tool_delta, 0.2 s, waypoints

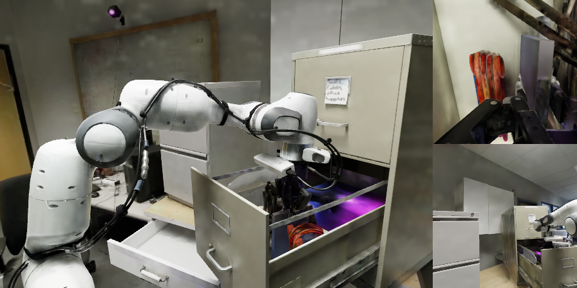R 200 380 670, -8 100 -3, -37 0 93, 26. Camera 674, -1 23 97, 100 4 0

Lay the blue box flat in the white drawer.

R505503501500497499474
